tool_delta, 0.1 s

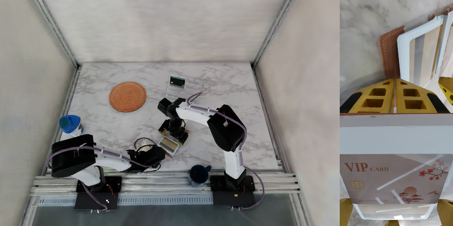R 17 924 391, -12 97 -19, 85 0 -52, 85. L -28 942 324, 45 72 53, 47 -69 55, 0. Camera 954, 1 86 51, 100 -1 0

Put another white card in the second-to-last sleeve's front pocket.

R500500502499499500498 L500500500500500500500
